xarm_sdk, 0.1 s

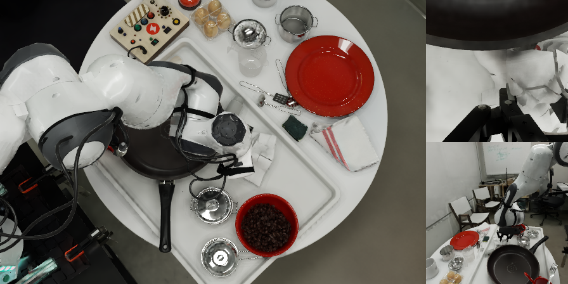R 609 -160 58, 17 4 -98, 94 29 17, 34. Camera 305 -415 1409, 19 23 -96, 77 -64 0
arm.set_servo_cartesian([608.7, -160.4, 57.9, 170.0, 0.7, 107.1])
arm.set_gripper_position(345)

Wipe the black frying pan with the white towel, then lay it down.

arm.set_servo_cartesian([609.2, -167.6, 105.2, 170.3, -0.2, 115.7])
arm.set_gripper_position(0)
